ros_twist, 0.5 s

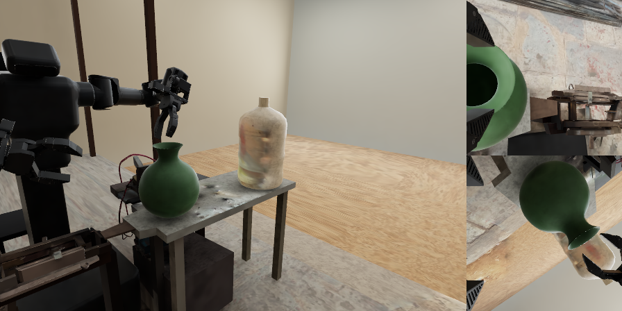R 394 10 315, 15 92 -37, 58 22 78, 108. L 286 352 343, 24 -43 -87, -97 -4 -25, 78. Camera 1243 -222 571, -67 69 -27, 72 70 2

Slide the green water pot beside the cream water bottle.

right_twist: {linear: {x: 0.002, y: -0.001, z: 0.001}, angular: {x: 0.00, y: 0.00, z: 0.00}}
right_gripper: {position: 0.107}
left_twist: {linear: {x: -0.002, y: -0.111, z: -0.019}, angular: {x: 0.09, y: 0.01, z: -0.01}}
left_gripper: {position: 0.108}
